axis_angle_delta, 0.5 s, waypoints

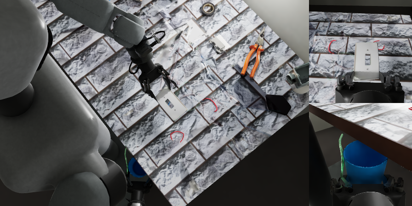R 88 -196 -117, 54 61 -58, 75 -66 0, 79. L 316 -55 75, 1 -64 -77, -100 -2 1, 65. Camera 106 -268 1149, 15 18 -97, 78 -63 0

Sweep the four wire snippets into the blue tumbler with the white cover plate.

right gripper: 3.8
left position: 12.9 -4.3 -4.2; rotation: 0.20 0.12 0.97 3.2; gripper: 2.4
